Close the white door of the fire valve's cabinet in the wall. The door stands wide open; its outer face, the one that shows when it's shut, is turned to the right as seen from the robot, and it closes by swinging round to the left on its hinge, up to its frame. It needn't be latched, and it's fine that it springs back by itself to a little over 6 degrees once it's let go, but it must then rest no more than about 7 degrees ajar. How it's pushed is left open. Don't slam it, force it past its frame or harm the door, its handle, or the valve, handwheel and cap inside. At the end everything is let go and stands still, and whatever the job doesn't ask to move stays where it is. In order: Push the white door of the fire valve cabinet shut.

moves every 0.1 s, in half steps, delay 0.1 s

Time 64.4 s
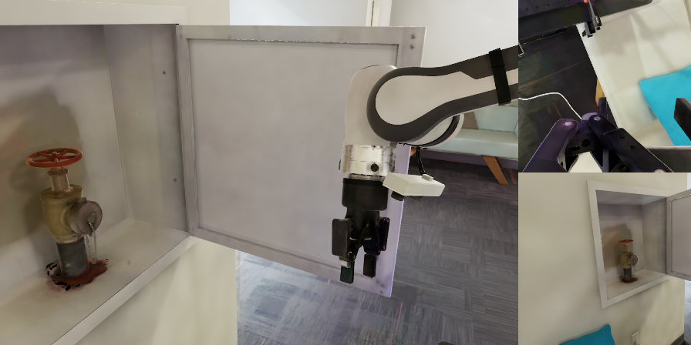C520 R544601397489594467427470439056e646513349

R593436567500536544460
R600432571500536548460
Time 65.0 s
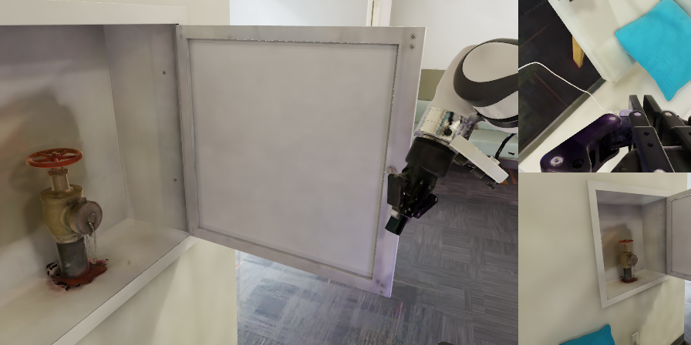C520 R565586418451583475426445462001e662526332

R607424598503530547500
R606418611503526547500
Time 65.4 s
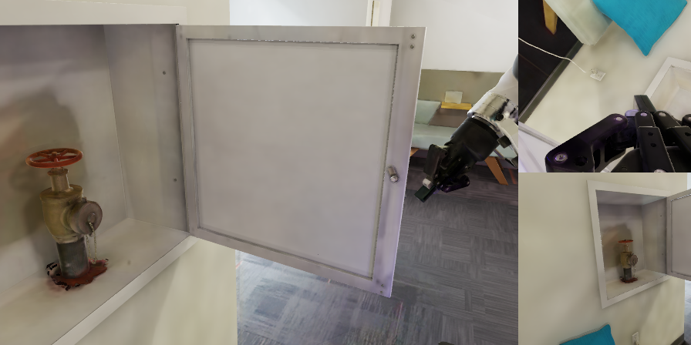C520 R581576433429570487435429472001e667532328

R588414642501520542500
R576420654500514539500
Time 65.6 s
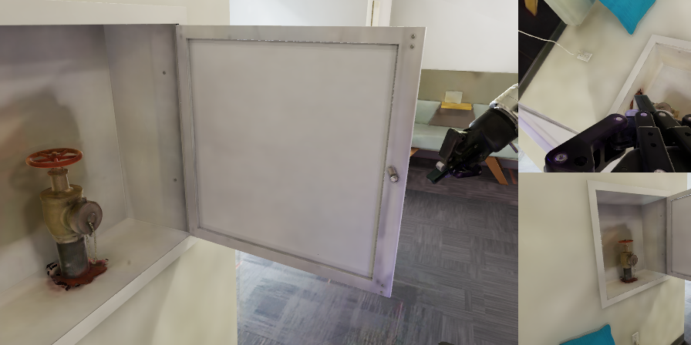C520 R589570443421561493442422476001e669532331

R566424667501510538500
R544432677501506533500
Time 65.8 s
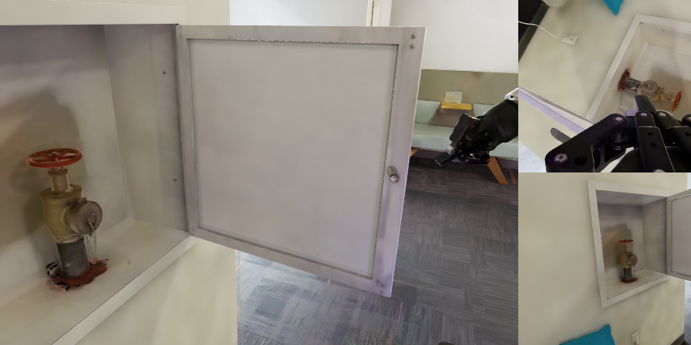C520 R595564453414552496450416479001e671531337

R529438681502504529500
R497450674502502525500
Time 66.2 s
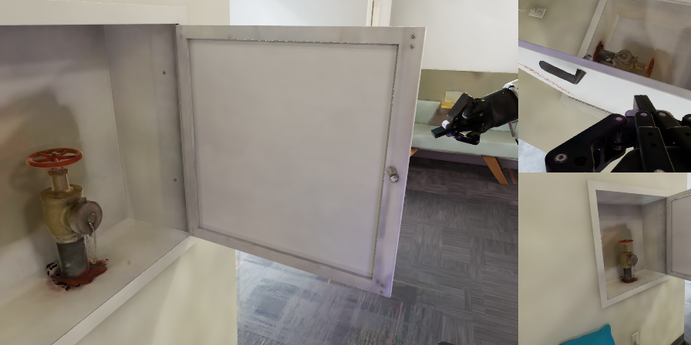C520 R597557476407537498464409481000e673529358

R421474629503498519500
R403480595503496517500
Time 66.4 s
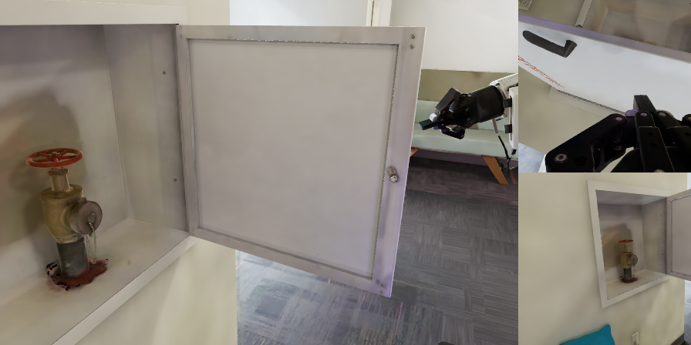C520 R593556483406533497468407481001e673529366

R394484567502496516500
R402488533502496514500
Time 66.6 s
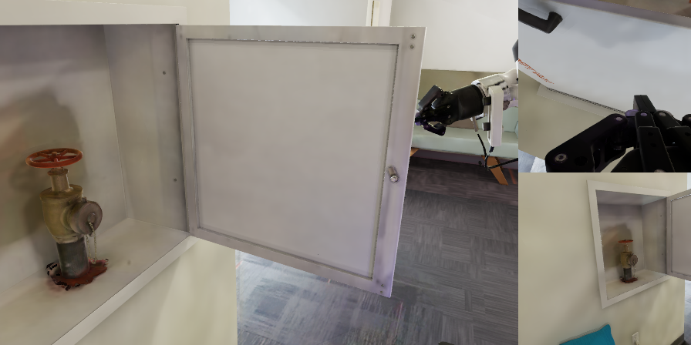C520 R583555490404528494474406480001e671529376

R413490509502498514500
R438492497501500512500
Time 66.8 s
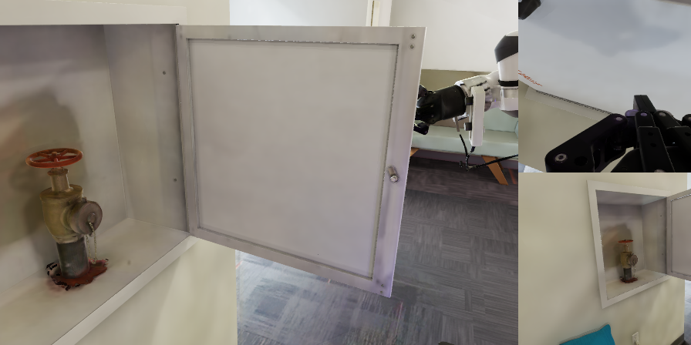C520 R575554491403525492477405480001e670529380

R454498490500500509500
R475498493502502505500
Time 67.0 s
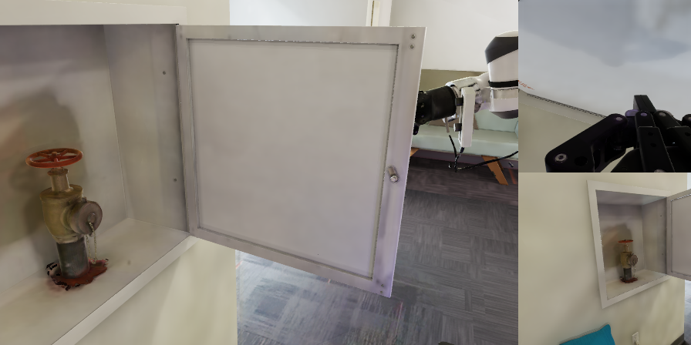C520 R571554490403523491479404481001e670529381

R485496500503502503500
R492494503505504504500
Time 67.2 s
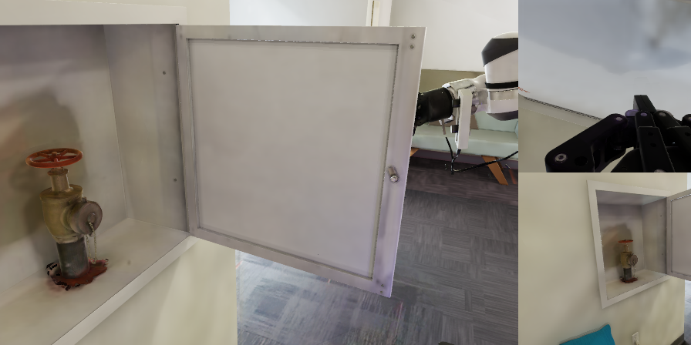C520 R570554489403523491479404481001e670529381

R495494506505504504500
R497494507503504503500
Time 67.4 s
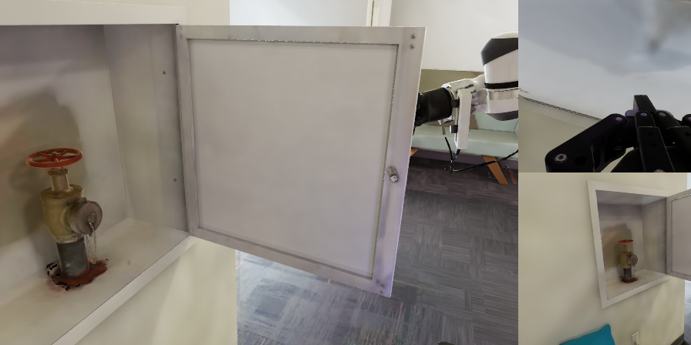C520 R570554489403523491480404480001e670529381

R498494505
R498496504
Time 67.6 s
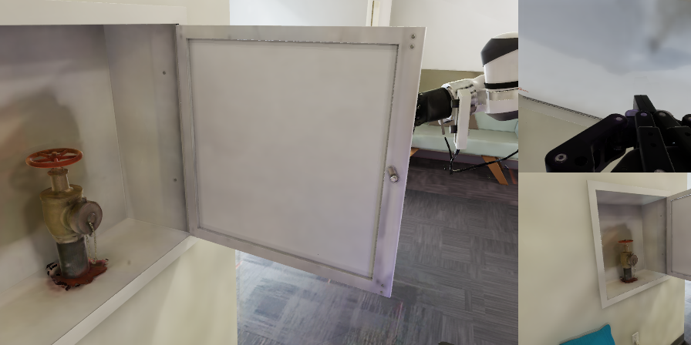C520 R569554490403522492480404480001e670529381

hold
hold
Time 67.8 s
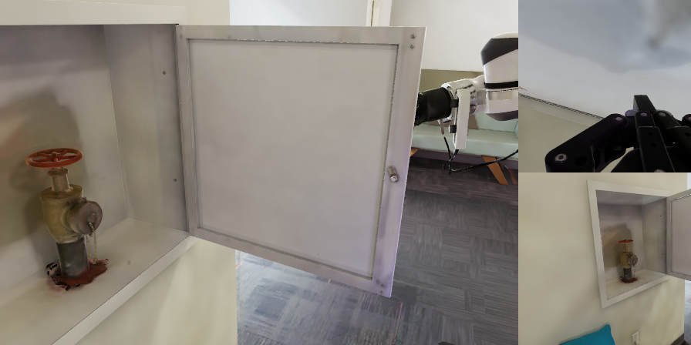C520 R569553490403521492481404480001e670529381

hold
hold
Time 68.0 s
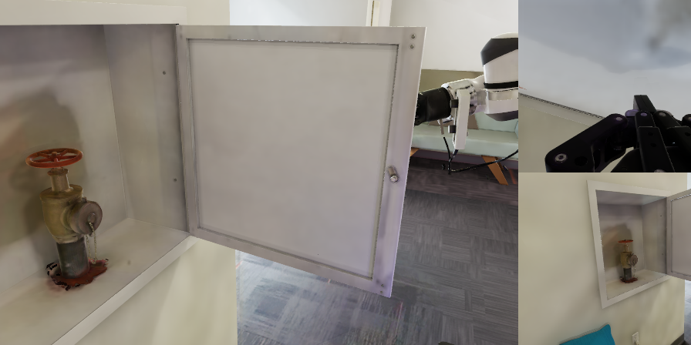C520 R569553490402521493481404480001e670529380

hold
hold
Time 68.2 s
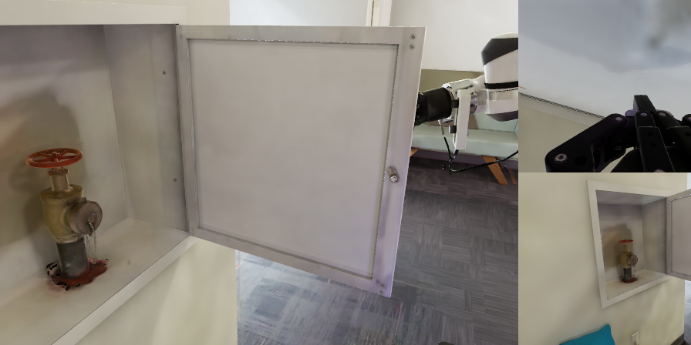C520 R569553490402521493481404480001e670529380

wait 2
R492500488
R486500476
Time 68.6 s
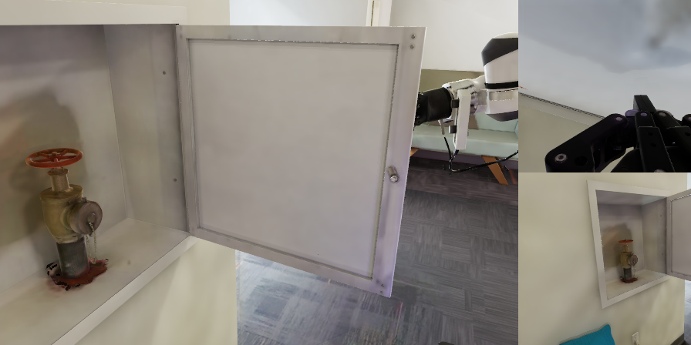C520 R569553489402521493481404480001e670529380

R480502462
R476502455500498496500
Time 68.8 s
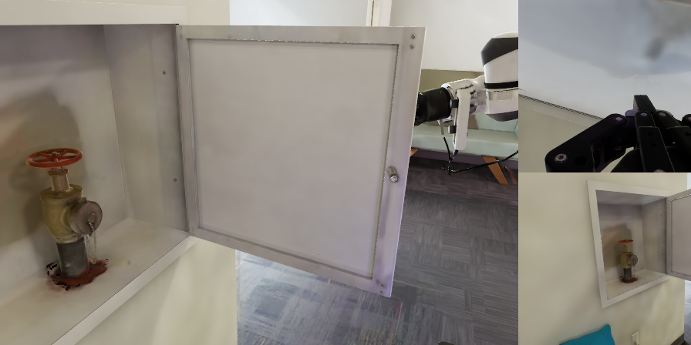C520 R568553487403521492481404480001e670529378

R471504443502494490500
R465504436502492486500
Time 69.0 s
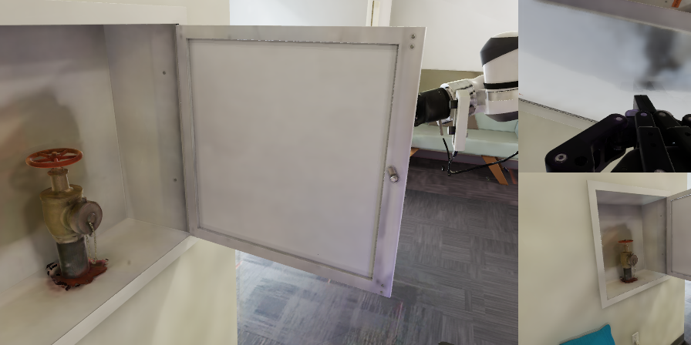C520 R566553484403522492480404479001e670528376

R447504413502486477500
R432508393500482470500
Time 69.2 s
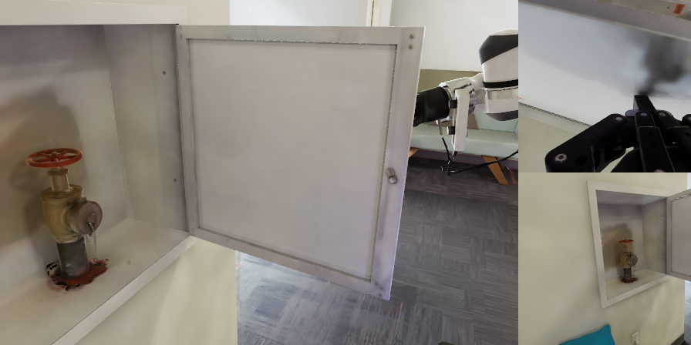C520 R563553480403524490478405477001e669527374

R413510371501480463500
R402512360503480460500
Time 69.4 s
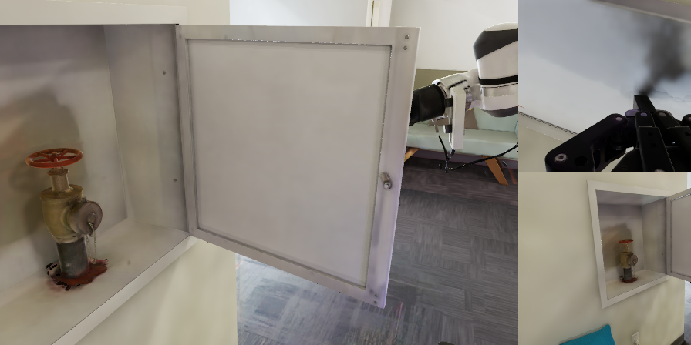C520 R556552470406532485472407474001e666524370

R394512359504482460500
R390512363506484461500
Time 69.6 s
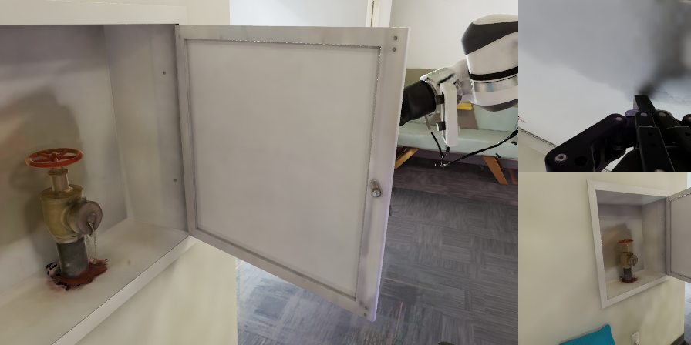C520 R547553459411540480466411471001e664521367

R388510373507486466500
R384506381509488469500
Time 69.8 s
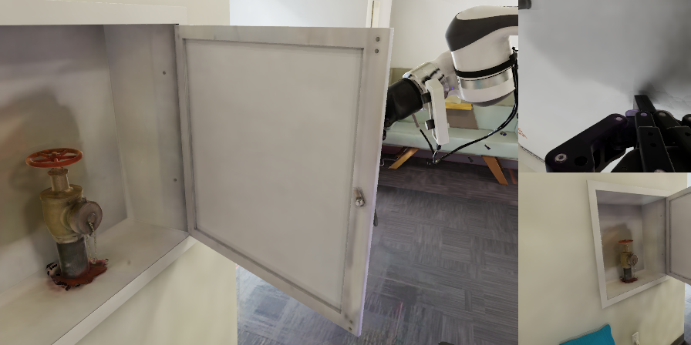C520 R537554448415548477460414468001e661519364

R380504392510490474500
R375500398511492476500
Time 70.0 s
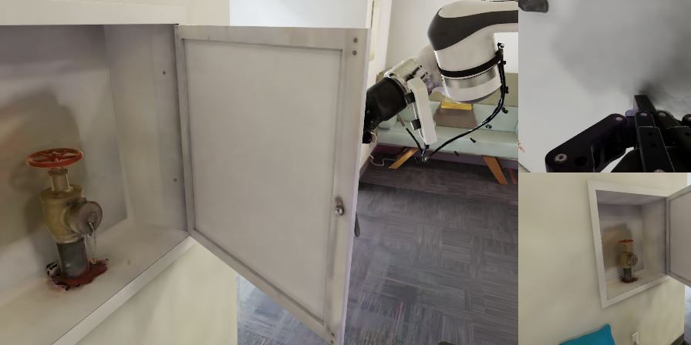C520 R527555439420554475456418465001e657517364

R364494407511494481500
R355488412510494483500
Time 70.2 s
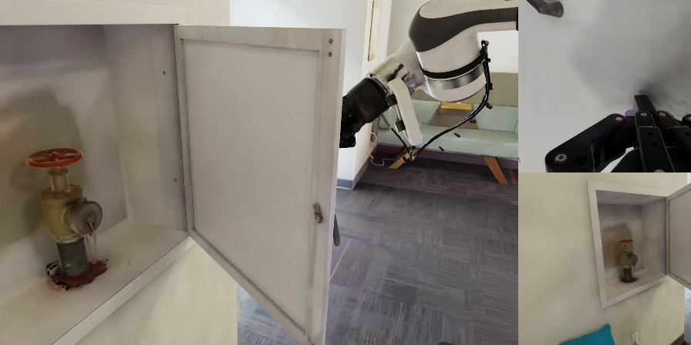C520 R518556432423559475452421461001e653515364

R346484418510496487500
R337478428509496491500
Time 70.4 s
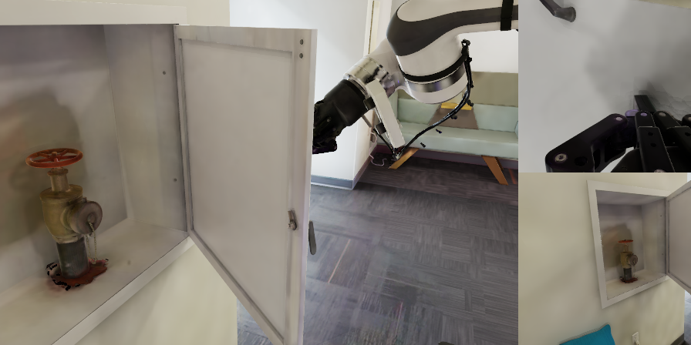C520 R507558424427563475449425458001e648513365

R329472437506498496500
R321468444505500498500
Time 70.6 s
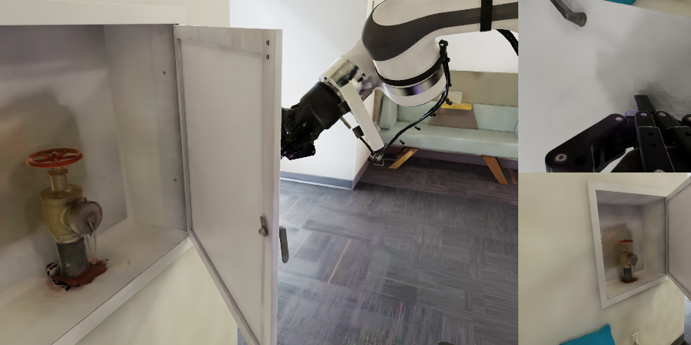C520 R496559419428565475448427455001e641511367

R314466455505502502500
R310464459506504505500
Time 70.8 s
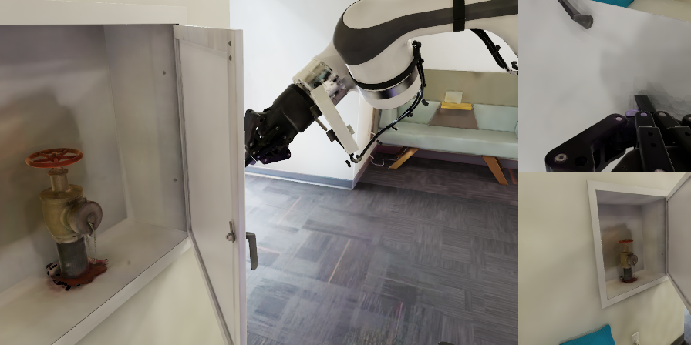C520 R484559415429566476448428454001e632509368

R304464468508506508500
R302462473507508510500
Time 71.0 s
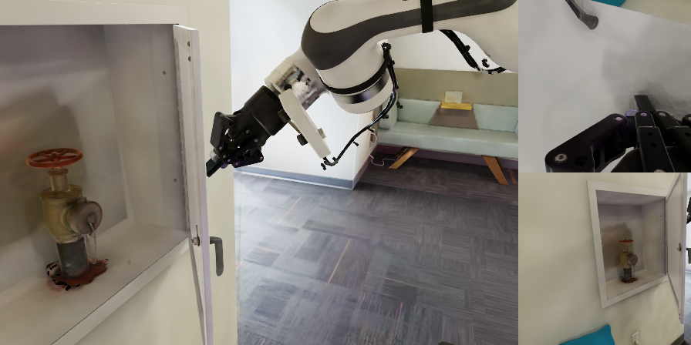C520 R474560412428566477448428453001e624508369

R298458482507510514500
R294456490506510516500
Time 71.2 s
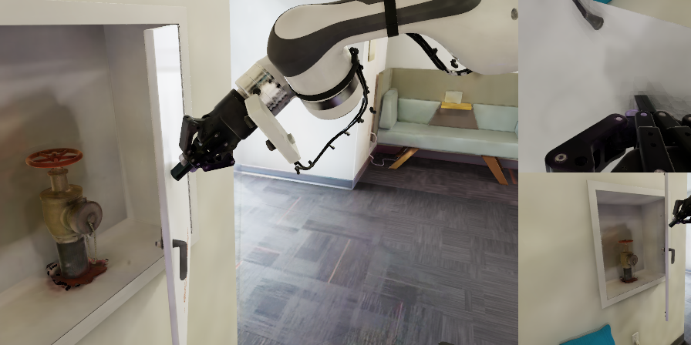C520 R458560410427565481449428453001e610508369

R293454498506512520500
R291452503509514524500
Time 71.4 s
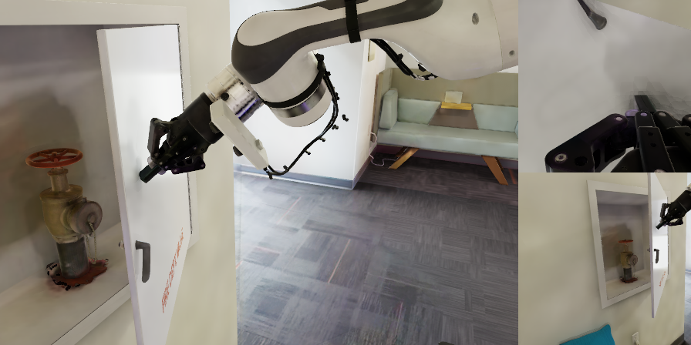C520 R448561410425564483449427453001e602509369

R298450511510514526500
R305446514512514527500
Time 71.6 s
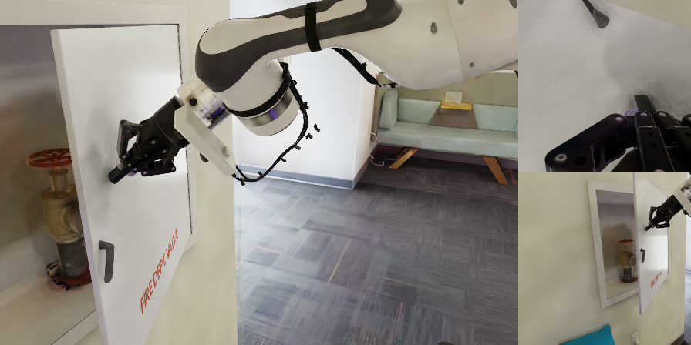C520 R435561410422561487450426455001e591512369

R322444517514512528500
R334440518514512528500
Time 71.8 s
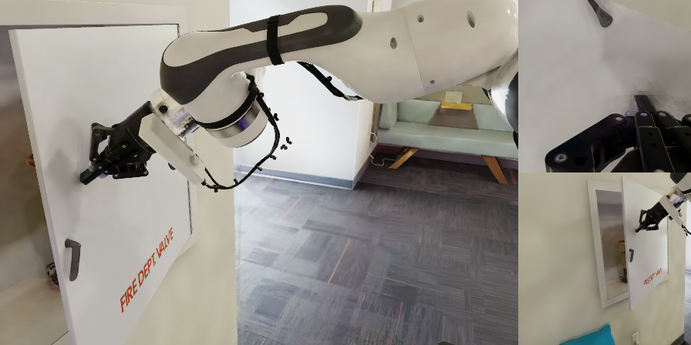C520 R420562413418557493452425455001e578518368

R352436517514510528500
R367434518512510527500
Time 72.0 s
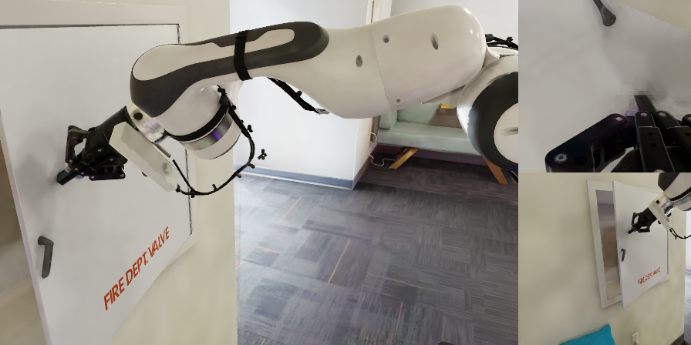C520 R410563415415553497454424454001e569523368

R386430515510508526500
R401428511509508524500
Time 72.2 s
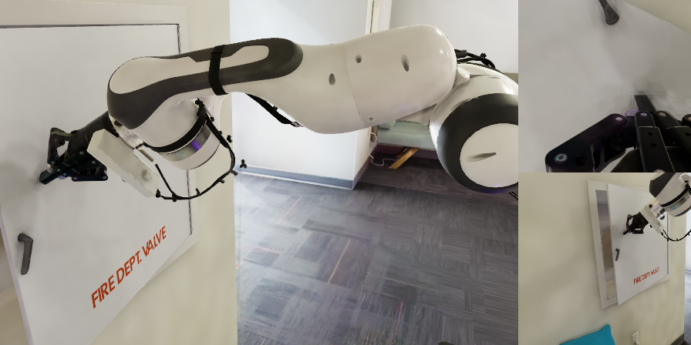C520 R403564417413550501455424453001e563529369

R417426505505508522500
R428426501505506522500
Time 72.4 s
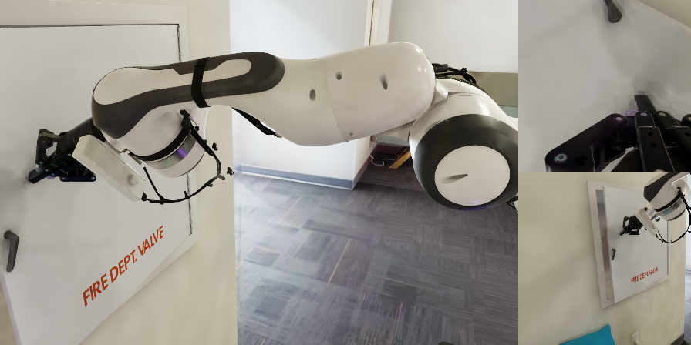C520 R398564419412548504456424453001e559533370

R433424499506506520500
R437424498506506520500
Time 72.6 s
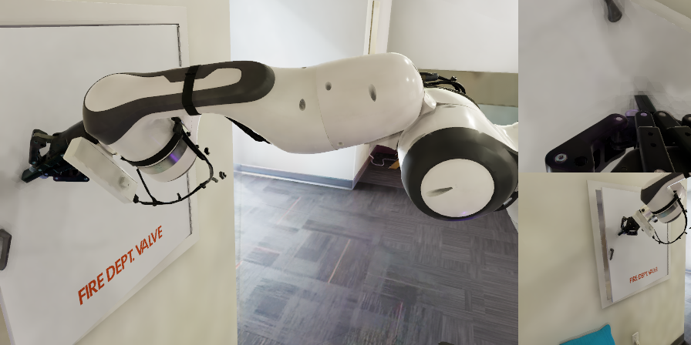C520 R395564420411546505457423452001e556536370

R458424490503502517500
R480424480501498512500
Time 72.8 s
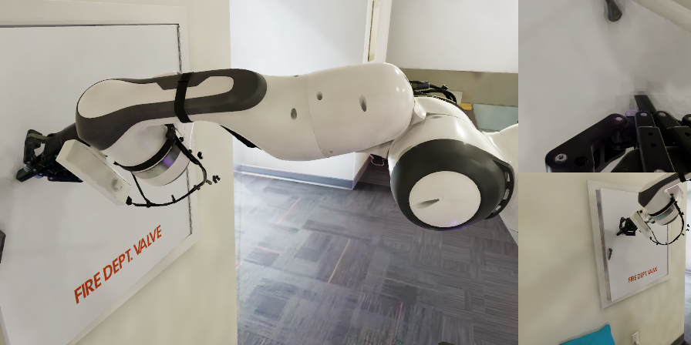C520 R392564421411544507458423452001e554538370

R503426473499496508500
R519426467496494505500
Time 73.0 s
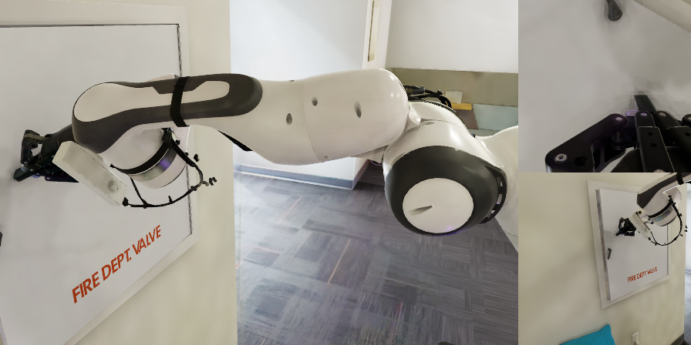C520 R392564421411544507458423452001e553539370

R532426462495492502500
R545426459494490499500
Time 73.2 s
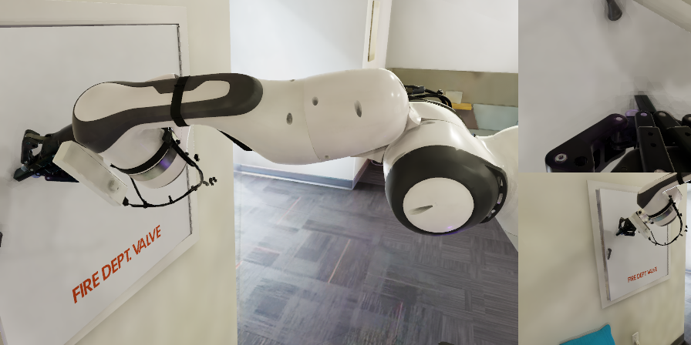C520 R392563421411544507458423453001e554538370

R563428451492486494540
R577432445491482491540
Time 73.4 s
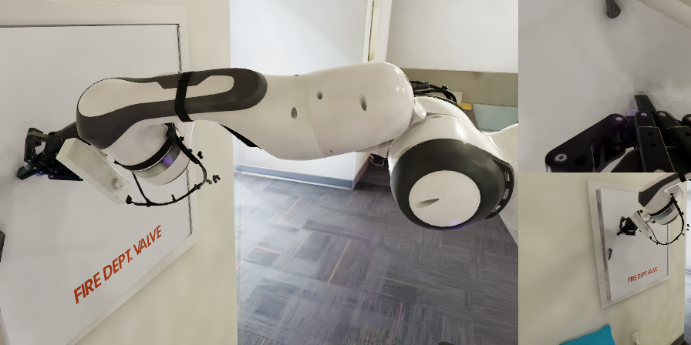C520 R395563421411545506457422454004e556536370

R601436440491480490540
R621440435491478485540
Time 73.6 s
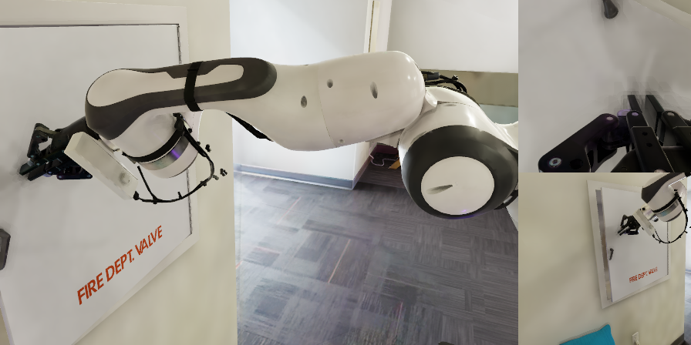C520 R399562420412548503456422455021e560532370

R625444435493478486540
R622446436493478486540
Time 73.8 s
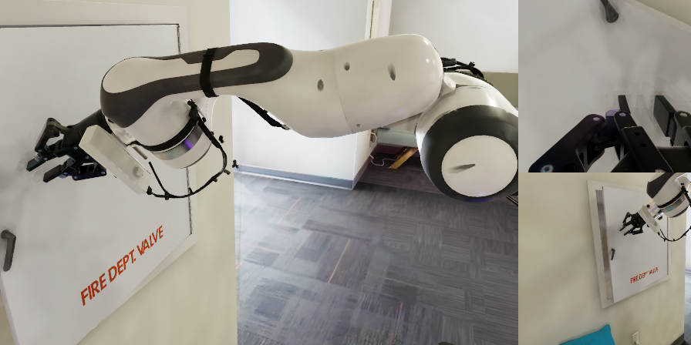C520 R406561418414551499455422456039e566527370

R605450442496480489540
R586454449500482491540
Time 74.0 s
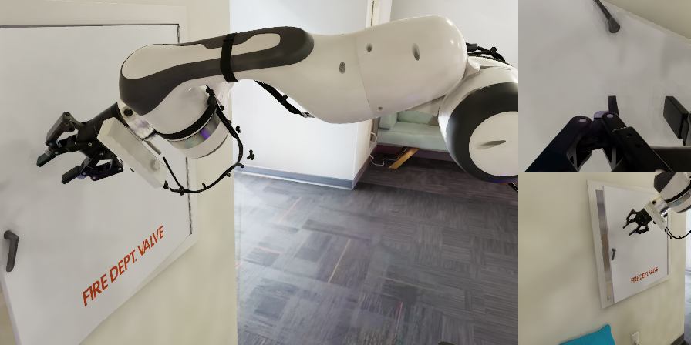C520 R412560416415553495454423456057e571522370

R563458456501486494531
R543458462502488496522
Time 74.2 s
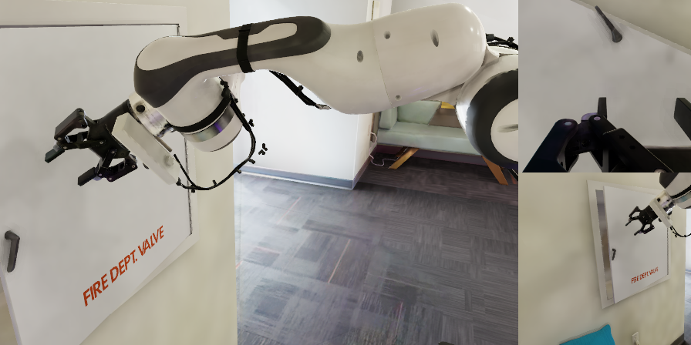C520 R416560415416554494453423456071e574520370

R531456465503490499513
R523454469504490500500
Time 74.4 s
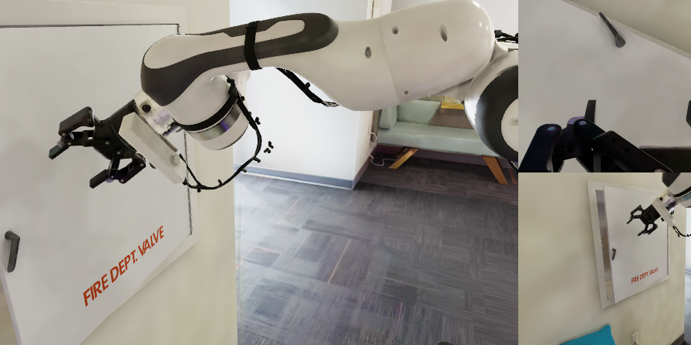C520 R418561415417555493453423456088e576519369

R518452469504490500500
R516450468504492502500
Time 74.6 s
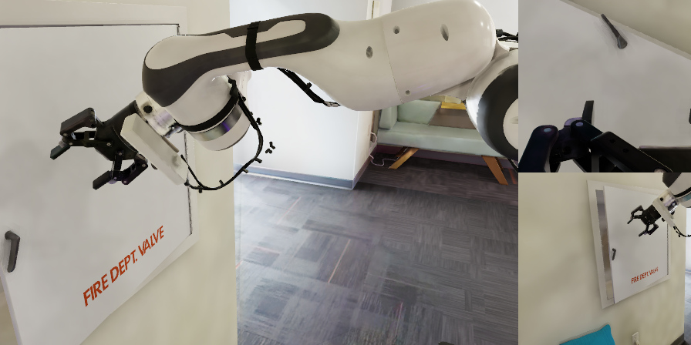C520 R418561414417556493453424456088e576519369

R517452472502494501500
R513466482
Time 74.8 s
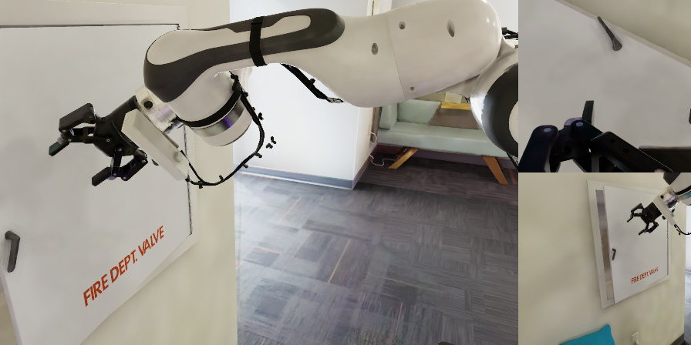C520 R419557412417555491455424453088e578518369

R509486491
R504500502
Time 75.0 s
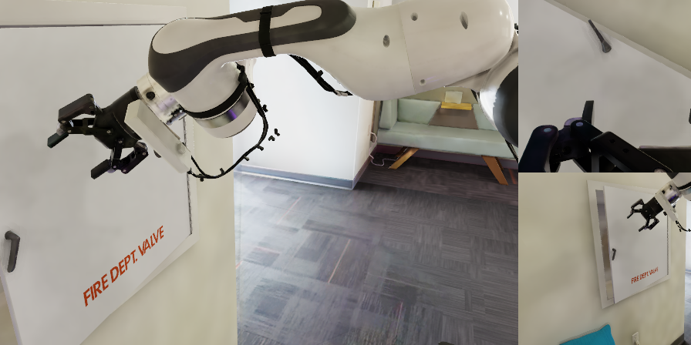C520 R420553410417555490456424452088e580517369

R498510505
R495510506
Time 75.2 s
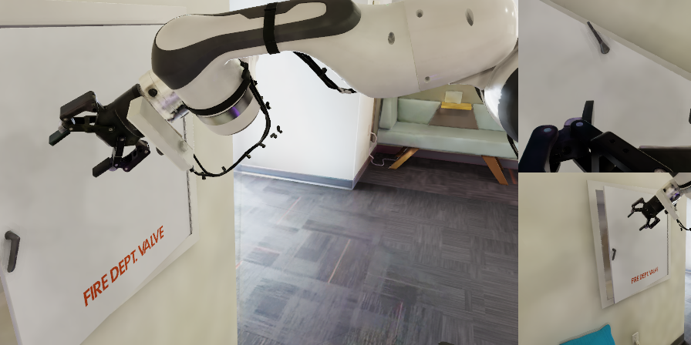C520 R421554410417555490455424453088e581516369

R494504504
R492500503
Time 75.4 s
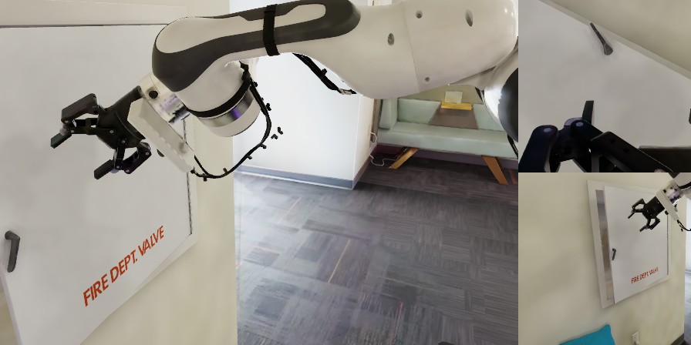C520 R421555410418556490454424453088e581516369

R492498503
R492498503
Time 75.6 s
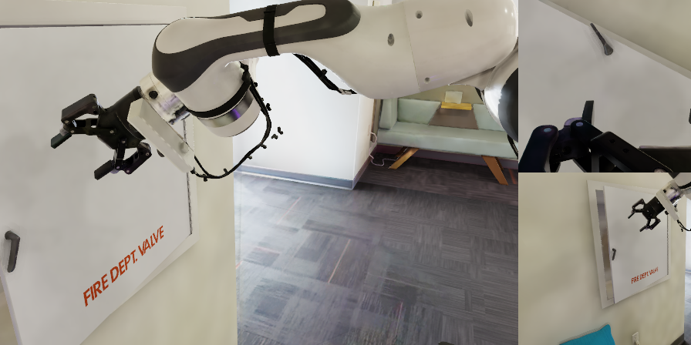C520 R421555410418556490454424454088e581516369

R491498505
R491498505
R492496503
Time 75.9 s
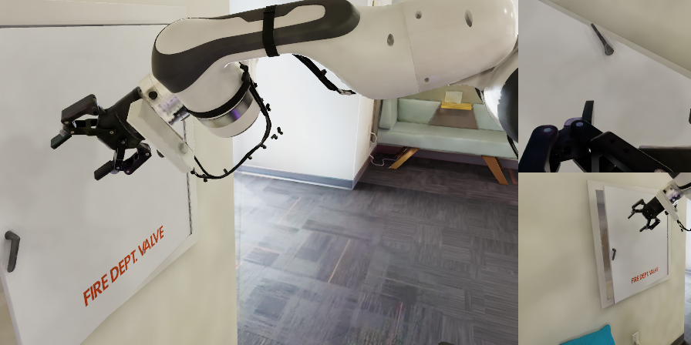C520 R421555410418556490454424454088e580516369

R492496503
R495496502
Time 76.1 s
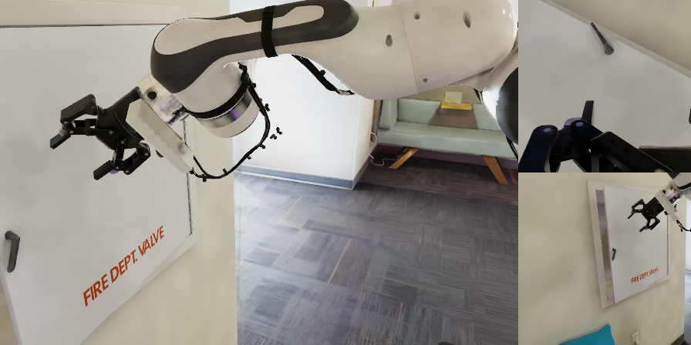C520 R421555410418556490454424453088e580517369

R497498501
hold
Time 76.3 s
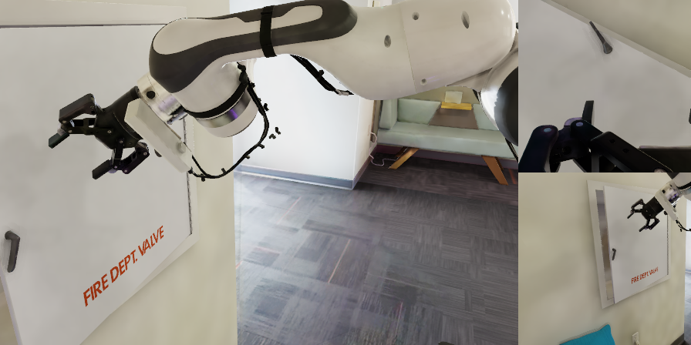C520 R420555411417556491454424453088e580517369

hold
hold
